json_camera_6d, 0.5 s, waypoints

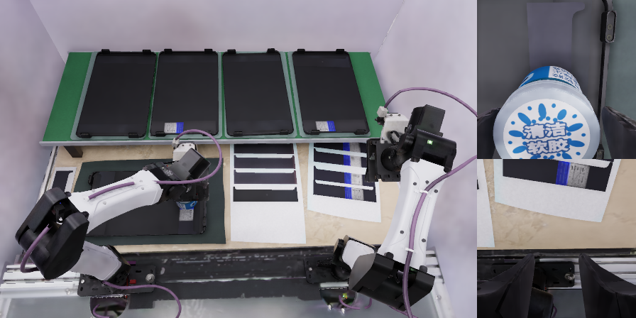R 345 43 840, -4 8 100, 100 -1 4, 40. L -155 100 982, -4 0 100, 100 -1 4, 89. Camera 963, 3 -50 -87
{"right": {"position": [0.345, 0.043, 0.840], "rotation": [-0.014, -0.997, 0.082, 0.999, -0.011, 0.041], "gripper": 0.040}, "left": {"position": [-0.155, 0.100, 0.982], "rotation": [-0.012, -1.000, -0.003, 0.999, -0.012, 0.038], "gripper": 0.089}}

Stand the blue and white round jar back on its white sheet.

{"right": {"position": [0.345, 0.043, 0.840], "rotation": [-0.014, -0.997, 0.082, 0.999, -0.011, 0.041], "gripper": 0.040}, "left": {"position": [-0.154, 0.099, 0.982], "rotation": [-0.013, -1.000, -0.006, 0.999, -0.013, 0.034], "gripper": 0.049}}
